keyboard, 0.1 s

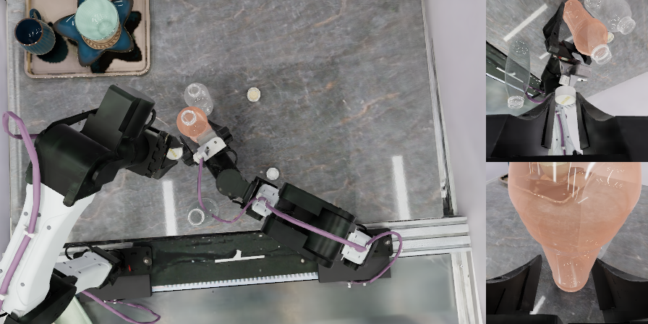R -121 870 134, -59 9 80, 81 0 59, 73. L -138 658 62, 14 97 18, 38 -22 90, 28. Camera 931, -1 100 6, 100 1 0

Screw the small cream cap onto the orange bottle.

R> r1 L> x28
